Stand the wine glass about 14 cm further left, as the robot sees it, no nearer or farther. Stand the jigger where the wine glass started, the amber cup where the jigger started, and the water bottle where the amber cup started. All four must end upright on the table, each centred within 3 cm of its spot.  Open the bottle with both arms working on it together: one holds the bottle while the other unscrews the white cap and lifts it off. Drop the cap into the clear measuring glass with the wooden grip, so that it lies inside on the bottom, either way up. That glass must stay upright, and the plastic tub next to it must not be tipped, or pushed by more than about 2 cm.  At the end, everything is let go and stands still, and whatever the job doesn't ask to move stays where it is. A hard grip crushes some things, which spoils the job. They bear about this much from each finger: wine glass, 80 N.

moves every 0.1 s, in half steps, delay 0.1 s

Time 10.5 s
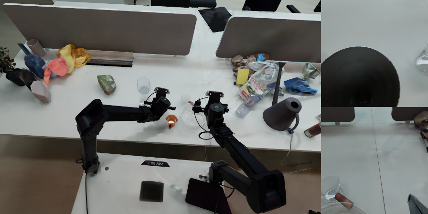C557 R574681376513535593599501485087 L507696394514555582598502482019

R629498479494528500500 L539528548492490506490
R627496479494528500500 L515534523494494506490
R629490481496528500500 L500536508496496504490
R625490483498526500500 L492528500
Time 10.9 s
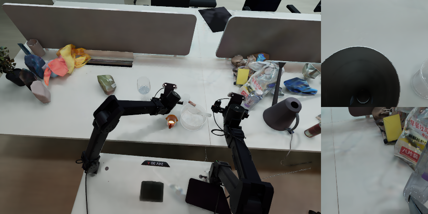C557 R601680371534538586593501463087 L513702400510558581599503486019

R619492484496526500500 L494522500
R594490489498518500500 L494512500
R570488492500514500500 L494506500
R534492498 L492504498500500502530
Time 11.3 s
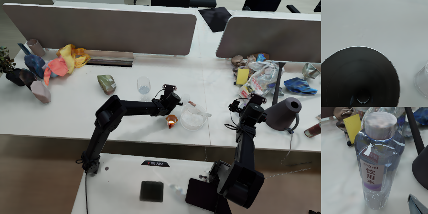C557 R619680367546541579586501450087 L513704400510558581599503486019

R512490503 L492504498500500502530
R500490504 L494504498498500502522
R500490504 L498498500500500502505
R500490504
